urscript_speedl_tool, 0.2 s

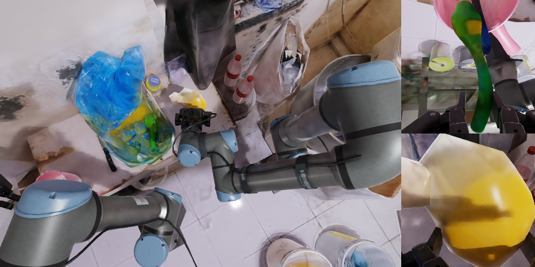R -29 885 273, 3 70 71, 100 0 -4, 84. L -607 711 -87, 55 72 -43, 71 -13 70, 31. Camera 1224, 0 98 19, 100 0 0

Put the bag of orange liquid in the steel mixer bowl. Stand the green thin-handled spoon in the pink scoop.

speedl(in_tool([0.079, 0.217, -0.036, -0.58, 0.00, 0.56]), a=5) # right
rq_move(127) # right
speedl(in_tool([0.133, -0.025, 0.138, 0.00, 0.00, 0.00]), a=5) # left
rq_move(255) # left
